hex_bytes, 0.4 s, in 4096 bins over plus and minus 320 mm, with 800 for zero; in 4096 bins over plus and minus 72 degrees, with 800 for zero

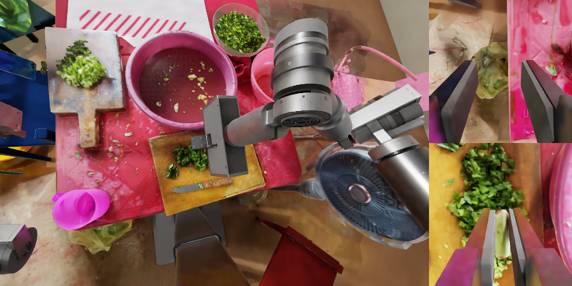R 61 440 99, -22 97 8, -16 -12 98, 8. L -397 483 115, 2 100 1, 99 -2 14, 25. Camera 607, 20 95 23, 98 -20 0

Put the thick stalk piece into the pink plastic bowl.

6AE97F7D47DA79A986F2B800800800800800800B22
